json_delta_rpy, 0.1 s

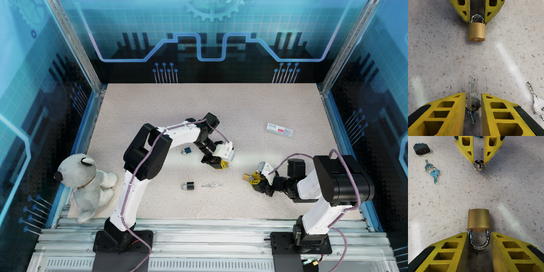R 238 -167 12, 37 79 -48, 90 -43 -1, 20. L 295 -54 30, -30 -61 -73, -91 42 1, 14. Camera -166 19 938, 55 1 -83, 1 -100 -1

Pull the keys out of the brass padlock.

{"right": {"position": {"x": -0.7, "y": -1.3, "z": 1.0}, "grip": 0.00}, "left": {"position": {"x": -1.8, "y": -4.3, "z": -0.7}, "rotation": {"roll": 1.7, "pitch": -0.9, "yaw": -0.1}, "grip": 0.11}}
